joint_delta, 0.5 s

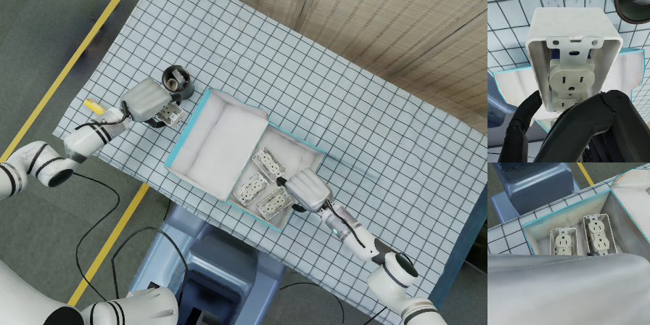R joints 66 -65 6 -86 -118 34 33, 361 -69 149, -51 28 -81, 48 87 0, 63, tips -22 86 127, -37 136 142, -31 78 85, -43 79 67, -60 77 59. L joints -36 -46 -7 -99 74 39 2, 419 324 175, -2 -47 -88, 98 -19 8, 59, tips 13 85 129, 29 133 147, 30 81 88, 41 81 70, 55 84 57. Camera 346 61 905, 6 3 -100, 45 -90 0

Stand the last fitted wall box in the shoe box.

R349637435510476643536507t500499501i500500500 L291466499332099557816454i500500500
